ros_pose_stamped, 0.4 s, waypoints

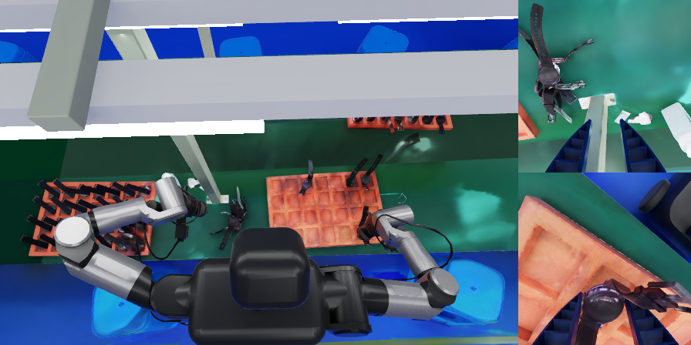R 227 -450 44, -3 1 -100, -61 79 3, 44. L 300 234 200, 10 -6 -99, 16 99 -4, 30. Camera 28 -13 1344, 35 0 -94, -2 -100 -1
right_pose: {position: {x: 0.2270, y: -0.4500, z: 0.0442}, orientation: {x: 0.321, y: -0.947, z: -0.009, w: 0.014}}
right_gripper: {position: 0.0440}
left_pose: {position: {x: 0.3000, y: 0.2340, z: 0.2002}, orientation: {x: 0.079, y: 0.995, z: -0.024, w: 0.051}}
left_gripper: {position: 0.0301}

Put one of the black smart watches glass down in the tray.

right_pose: {position: {x: 0.2277, y: -0.4491, z: 0.0406}, orientation: {x: 0.317, y: -0.948, z: -0.009, w: 0.014}}
right_gripper: {position: 0.0570}
left_pose: {position: {x: 0.2999, y: 0.2337, z: 0.2003}, orientation: {x: 0.079, y: 0.995, z: -0.023, w: 0.051}}
left_gripper: {position: 0.0307}
